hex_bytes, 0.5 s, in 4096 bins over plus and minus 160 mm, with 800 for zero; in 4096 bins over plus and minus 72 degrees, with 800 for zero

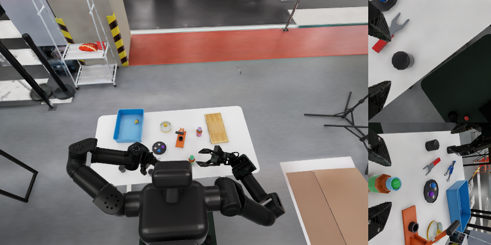R 96 1289 553, -83 49 27, 30 0 95, 62. L -218 1300 476, 0 100 0, -54 0 -84, 67. Camera 1405, 0 84 54, 100 -1 0

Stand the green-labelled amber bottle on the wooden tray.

5707AA9387318D287643B80080080080080080047A
